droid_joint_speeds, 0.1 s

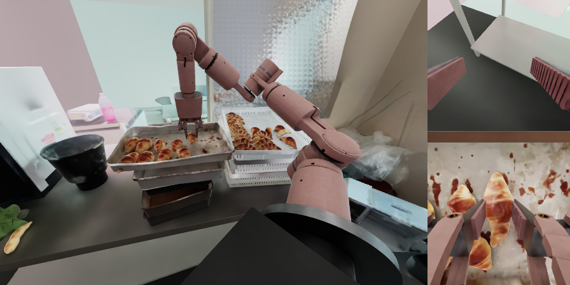R joints 20 55 33 -73 75 128 80, 496 -349 298, 30 -20 -93, -55 -84 0, 32. L joints -80 -97 93 -99 19 43 -26, 570 467 -174, 73 4 -68, 3 -100 -2, 81. Torso joints 81. Base. Head -44 29. Camera 37 -34 567, 63 -61 -49, -70 -72 0

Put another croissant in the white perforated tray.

[0.14, 0.08, 0.00, 0.23, -0.08, 0.07, -0.17, 0.62, 0.00, 0.00, 0.00, 0.00, 0.00, 0.00, 0.00, 0.00, 0.000, 0.000, 0.000, 0.00, 0.00, 0.00]
